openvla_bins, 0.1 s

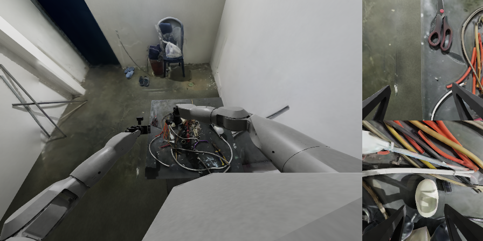R -59 27 984, -19 54 82, -57 -74 36, 55. L -314 73 863, -4 -2 100, 100 -5 4, 89. Base. Head -17 63. Camera 923, 0 -46 -89

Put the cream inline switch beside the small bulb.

128 129 130 127 129 128 155 128 128 128 128 128 128 255 128 128 128 128 128
